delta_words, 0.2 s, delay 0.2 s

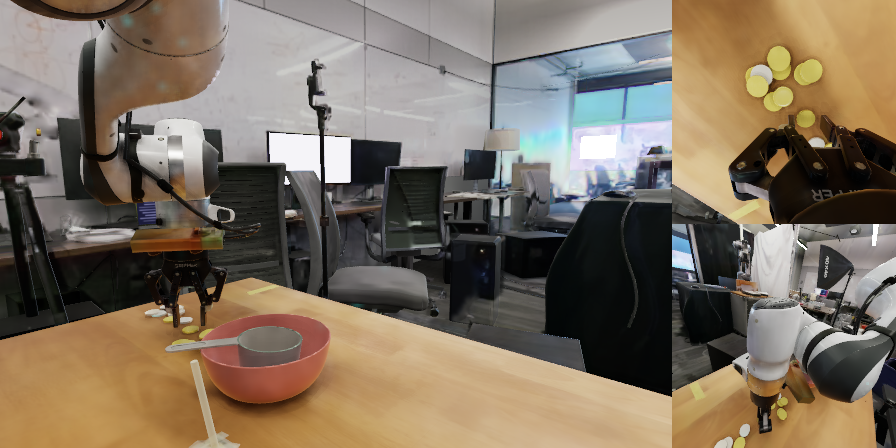R -267 263 689, -1 100 0, -99 -1 -16, 39. Camera 285, 0 14 99, 100 2 0

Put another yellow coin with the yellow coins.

R down 6 away 1 tipaway 0 open 1
